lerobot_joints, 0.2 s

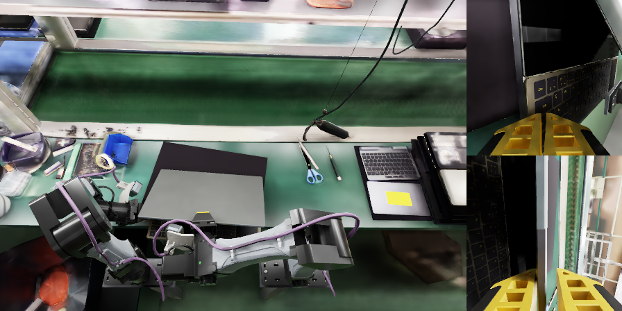R joints 94 89 51 -45 61 -4, 128 44 131, 87 13 -48, 49 -2 87, 13. L joints 38 91 36 -60 41 47, 167 223 39, 15 -72 -68, -6 -69 72, 0. Camera -129 -26 913, 51 -2 -86, 0 -100 2
{"right_j1.pos": 94.0, "right_j2.pos": 88.6, "right_j3.pos": 51.3, "right_j4.pos": -44.5, "right_j5.pos": 61.0, "right_j6.pos": -4.0, "right_grip.pos": 14, "left_j1.pos": 38.2, "left_j2.pos": 91.2, "left_j3.pos": 35.7, "left_j4.pos": -60.4, "left_j5.pos": 41.2, "left_j6.pos": 47.4, "left_grip.pos": 0}

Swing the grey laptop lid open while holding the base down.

{"right_j1.pos": 90.2, "right_j2.pos": 85.4, "right_j3.pos": 50.9, "right_j4.pos": -43.2, "right_j5.pos": 58.0, "right_j6.pos": -9.2, "right_grip.pos": 15, "left_j1.pos": 37.6, "left_j2.pos": 94.1, "left_j3.pos": 33.9, "left_j4.pos": -54.5, "left_j5.pos": 41.7, "left_j6.pos": 45.8, "left_grip.pos": 0}
